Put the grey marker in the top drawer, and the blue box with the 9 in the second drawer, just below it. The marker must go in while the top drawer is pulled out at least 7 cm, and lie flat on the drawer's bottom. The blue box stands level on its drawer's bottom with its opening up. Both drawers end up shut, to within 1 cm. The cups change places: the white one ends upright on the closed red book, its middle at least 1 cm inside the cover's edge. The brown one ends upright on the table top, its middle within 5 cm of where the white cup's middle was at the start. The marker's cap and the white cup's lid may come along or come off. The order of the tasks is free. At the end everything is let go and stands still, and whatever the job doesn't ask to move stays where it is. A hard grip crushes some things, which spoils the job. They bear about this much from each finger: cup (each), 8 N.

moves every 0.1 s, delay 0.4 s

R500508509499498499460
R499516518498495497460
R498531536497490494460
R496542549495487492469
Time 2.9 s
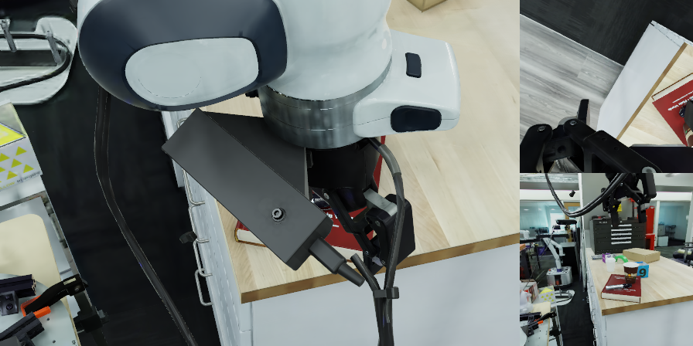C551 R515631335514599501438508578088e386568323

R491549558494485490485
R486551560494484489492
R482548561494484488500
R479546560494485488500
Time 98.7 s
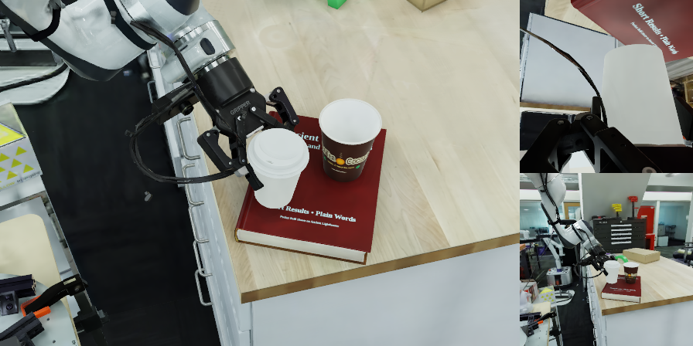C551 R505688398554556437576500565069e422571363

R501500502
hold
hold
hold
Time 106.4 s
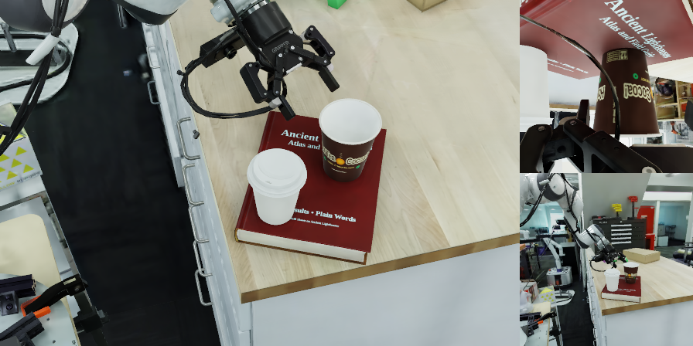C551 R520692434555554436576499565088e435591388

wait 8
R503506492
R507512486
R513517478
R517520473
R518519471
R517515472
R514511476
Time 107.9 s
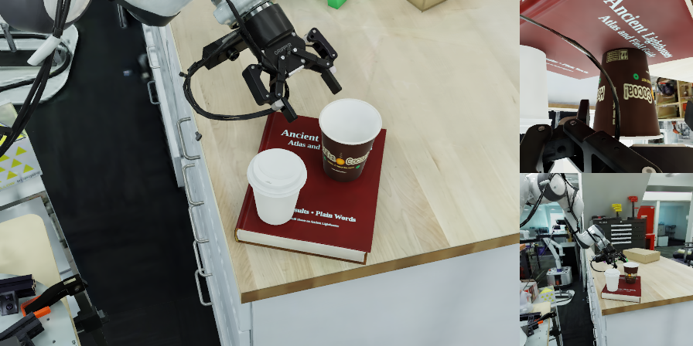C551 R522693432555553435577500564088e436591388

R510508480
R506505485
R504504488
R501503490
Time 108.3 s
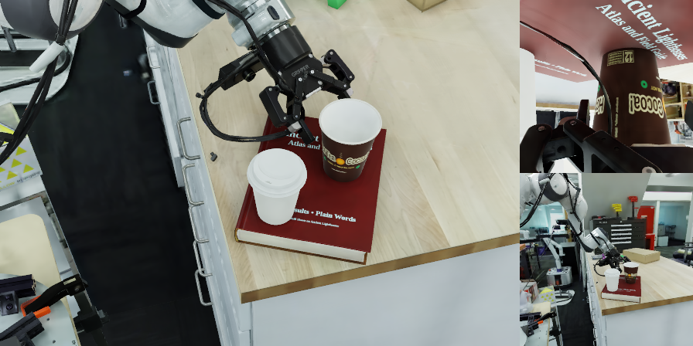C551 R528697425554553435577500564088e438592387

R501503491
R499502493
R498501494
R498501495
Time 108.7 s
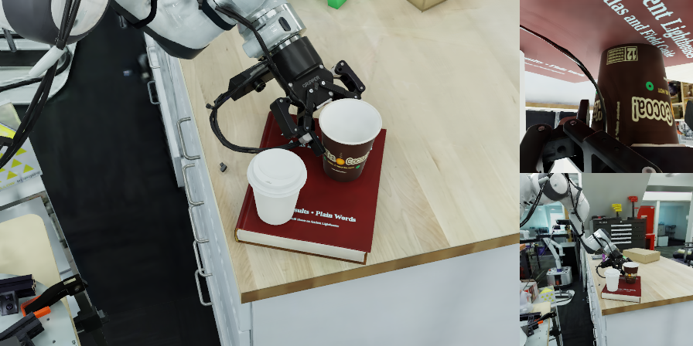C551 R531698422554553434577500564088e440592386

R497501495
R497501495
R497500495
R498498496
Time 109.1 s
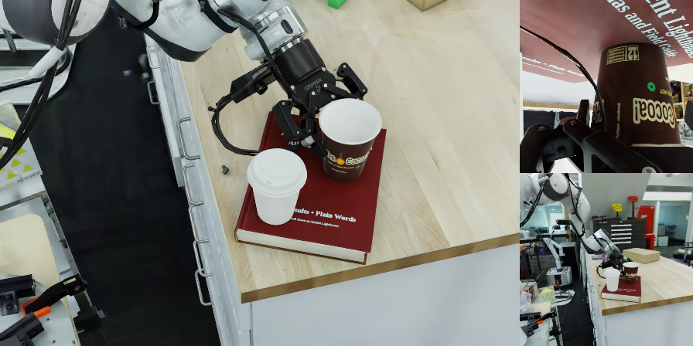C551 R532699421554552434577500564088e440592386

R498497497
R499498499
hold
hold
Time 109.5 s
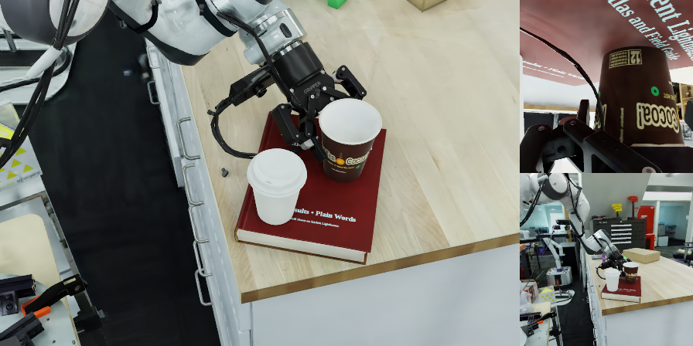C551 R532699420555553436576499565088e440591385

R501501501
R501501501
R501501501
R501501501
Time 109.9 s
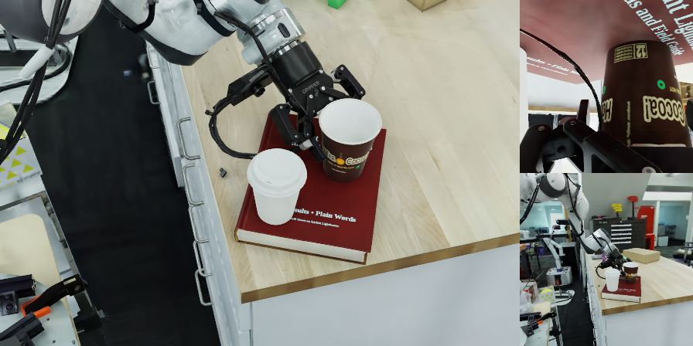C551 R531698420555554436576499565088e439590384

R501501501
R501501501
R501501501
R501501501
R501501501
R501501501
R501501501
R501501501
R501501501
R501501501
hold
R501500502
R501500502
R501500502
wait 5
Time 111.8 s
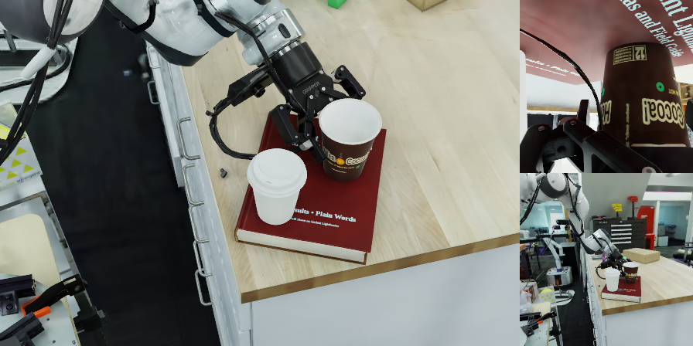C551 R532699420555554436576499565088e439590384

R499499499500500500494
R499499499500500500494
R499499499500500500495
hold
hold
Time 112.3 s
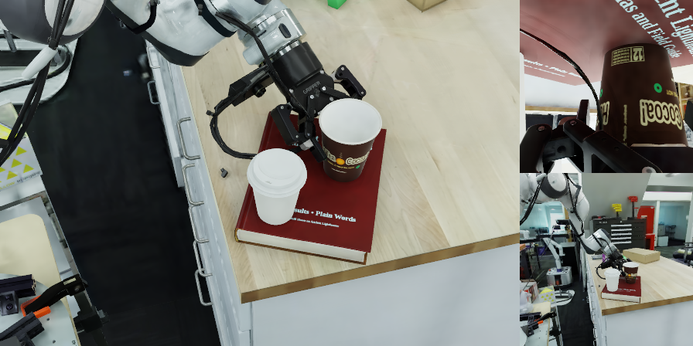C551 R532699420555554436576499565088e440590384

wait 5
R502492496
R504485493
R504471493
R503458493
R503452502499496501500
R502451510499492502500
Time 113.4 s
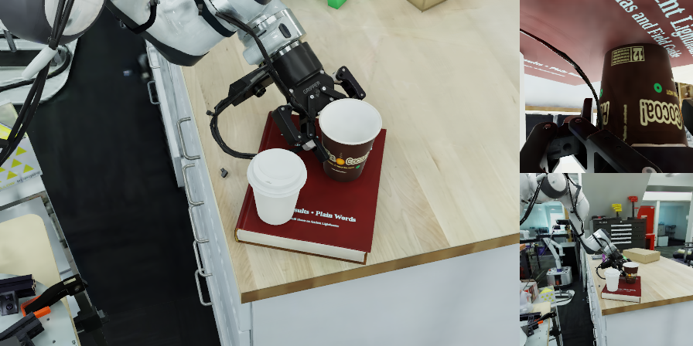C551 R532699420555554436576499565083e439590384

R504459530499484502500
R506467548498476502500
R506477567499468502500
R507484577499463502500
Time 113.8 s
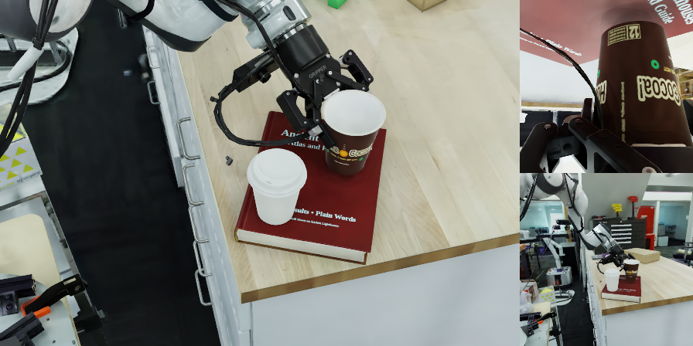C551 R534687421557553438575497566083e437586381

R499494576499461502500
R492502571498461502500
R476516559498463502500
R463527550497464502500
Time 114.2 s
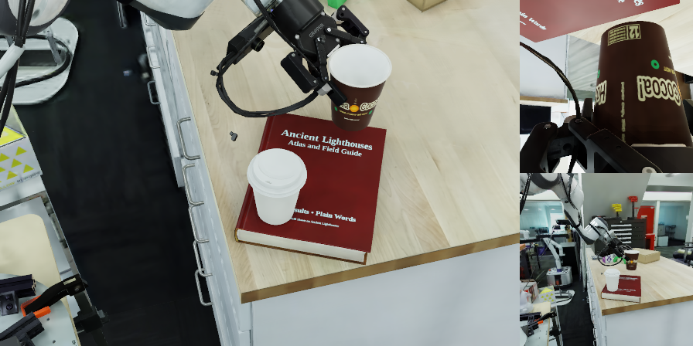C551 R536678439572553455554497584083e434583379

R452533548497465502500
R446534549499466502500
R445528555500469502500
R447523560500471502500
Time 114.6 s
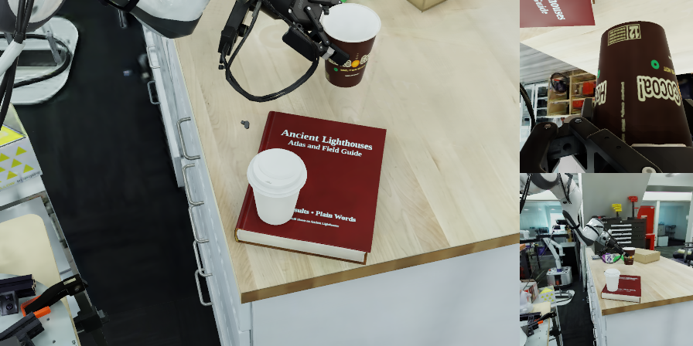C551 R533681461584553486518498598083e433583379

R456517559500475501500
R463515557500479501500
R475512547500484501500
R484509540500488501500
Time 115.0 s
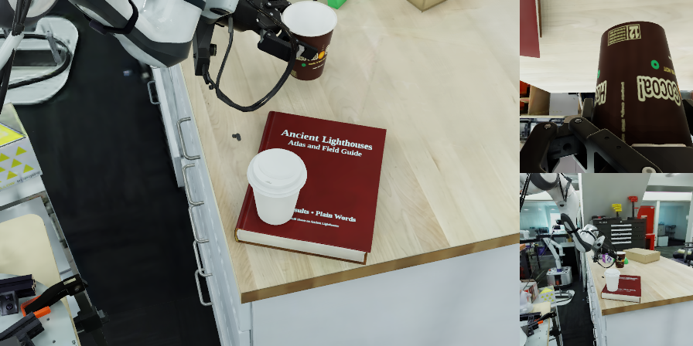C551 R519690475584553512487499599083e432583380

R493507527500493501500
R498505518500495501500
R501503512500497501500
R501502509
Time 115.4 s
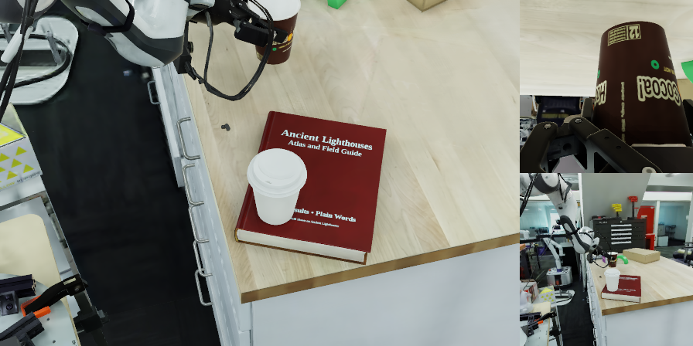C551 R506693489580553528467500594083e431585383

R501502507
R501503507
R501503506
R502503504
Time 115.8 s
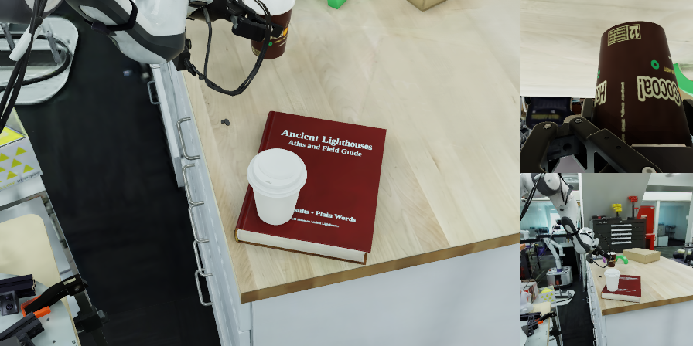C551 R505694493579553531464499593083e431587385

R502502502
hold
hold
hold
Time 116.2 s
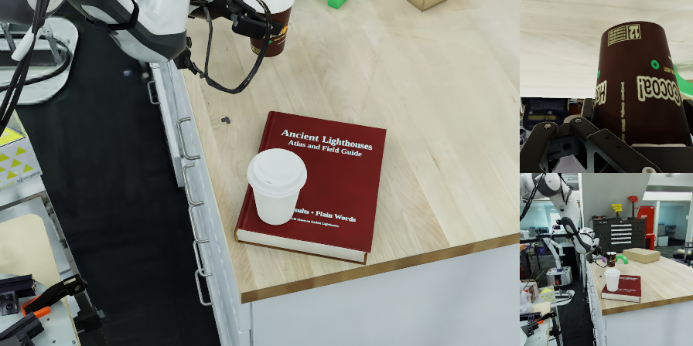C551 R505694494578554532463499593083e431587385

hold
hold
hold
hold
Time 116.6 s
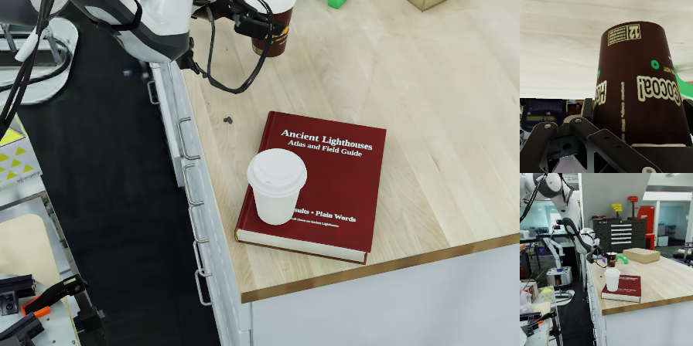C551 R505695495578554533462499592083e432588386

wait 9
R499508499
R499516499
R499524498
R499531498
R499530499
R500526499
R500518501
R500512502
R500509502
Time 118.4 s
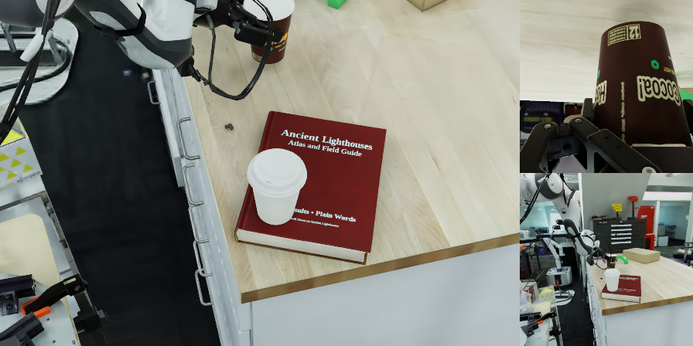C551 R505700494577554533461500592083e433589387

R500507502
R500506502502502498506
R500506502502502498506
R501505501501502498505
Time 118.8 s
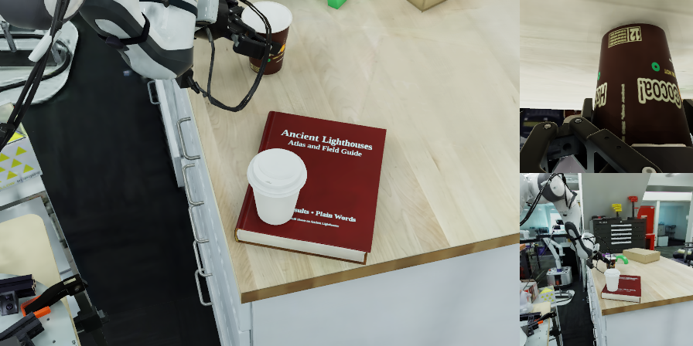C551 R504705494576555533460500592083e434591389

R501504501
R502504501
R502504500
R501504501
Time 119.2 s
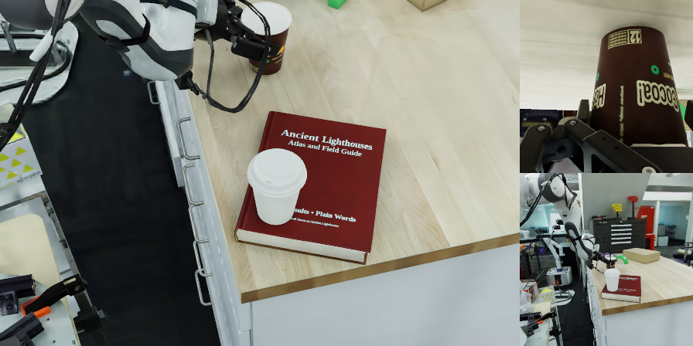C551 R503705494576555534460500592089e434591389

R501503501
R502501502
R502499502
R502499501
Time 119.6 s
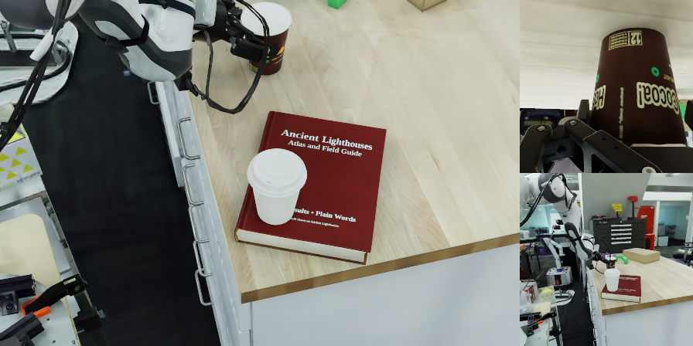C551 R503706494577554532461500592089e433592390

hold
hold
hold
hold
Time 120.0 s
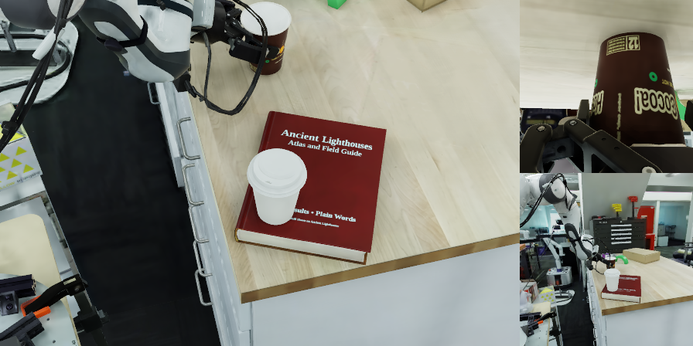C551 R503706494578554532462499592089e433592390

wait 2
R490498497
R481495493
R471490488
R464484482
R455470474
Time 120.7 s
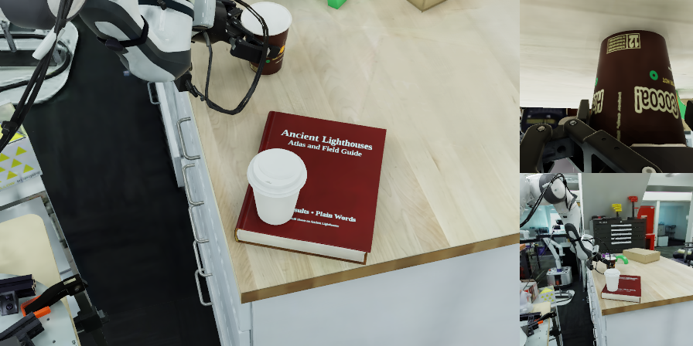C551 R504706494578553532462500592089e433592390

R448458468
R448453464
R450453462499503501500
R461461464498503501500
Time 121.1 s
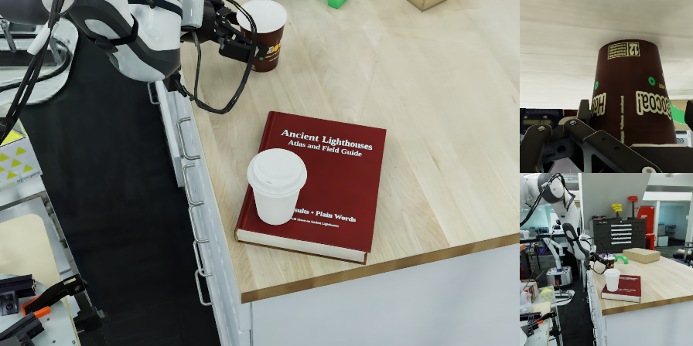C551 R497706495577553534460499592089e430591390

R470470466497503501500
R482482471496502501500
R490491476496502501500
R494497479496503501500
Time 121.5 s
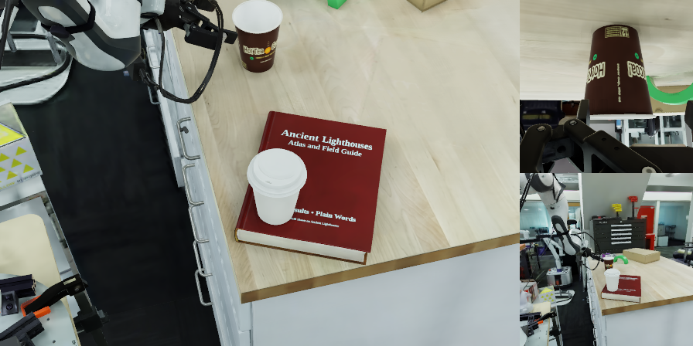C551 R484694491577552536460497591089e424582382

R495499482496503501500
R496498483496503501500
R495498484496502501500
R495497486497502501500
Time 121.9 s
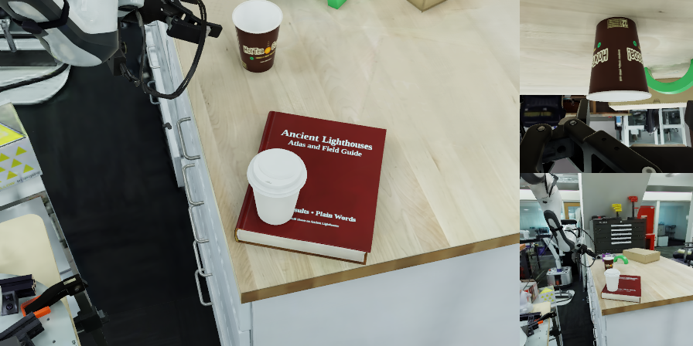C551 R479689487577552536459496591089e420577377

R497496490
R499496493
R501498497
hold
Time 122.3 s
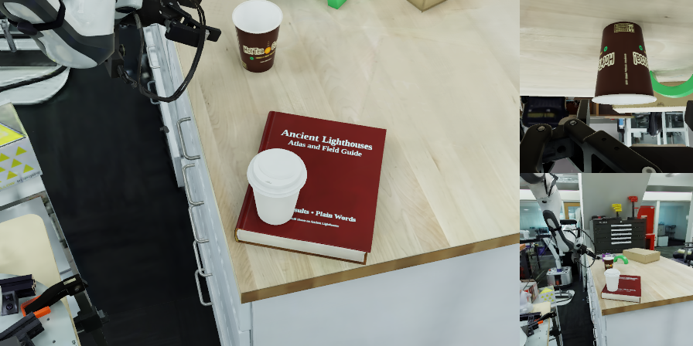C551 R478689485578553534461499592089e420577376

R501502501
R500502503
R499502503
R500502503
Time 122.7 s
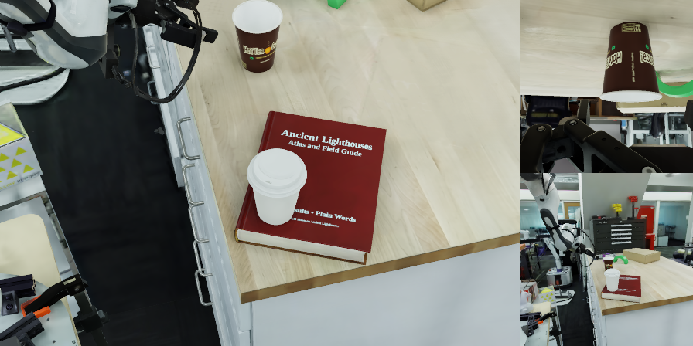C551 R478688483578554533462499592089e419576374

R500502503
R501502503
R501502503
R501502503
R501502503
R501502503
R501502503
R501502503
R501501503
R501501503
R500500502
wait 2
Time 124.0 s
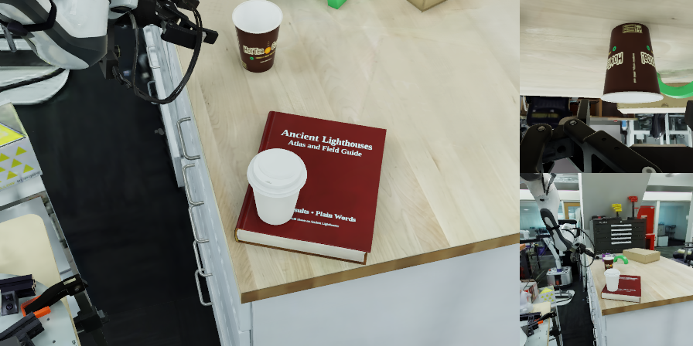C551 R478688483578554532462499592089e419576374

hold
hold
hold
hold
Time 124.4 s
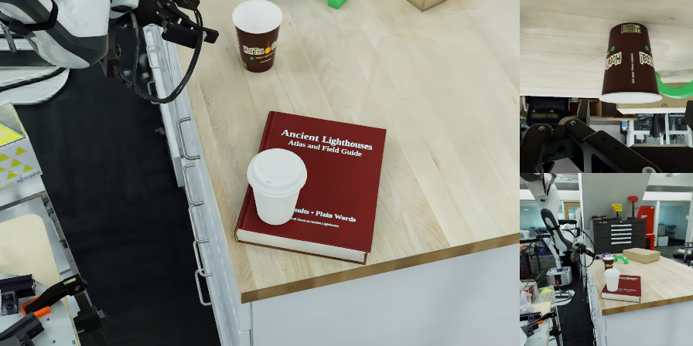C551 R478689483578554532462499592089e419576374

hold
hold
hold
hold
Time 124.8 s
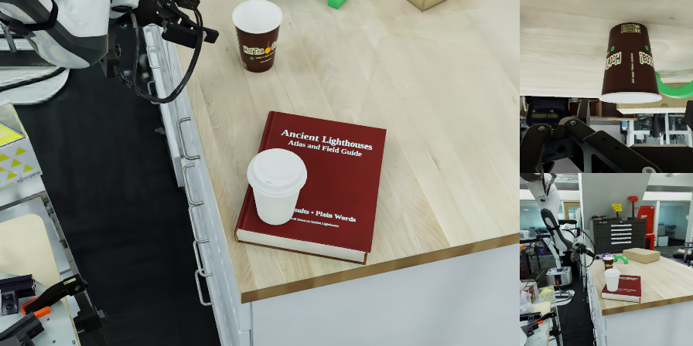C551 R478689483578554532462499592089e419576374

hold
hold
hold
hold
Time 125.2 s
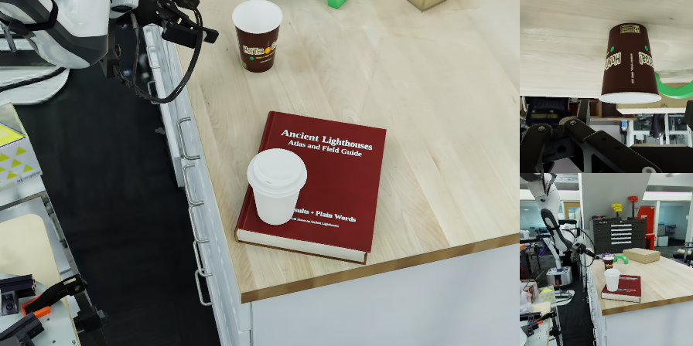C551 R478689483578554533462499592089e419576374

done
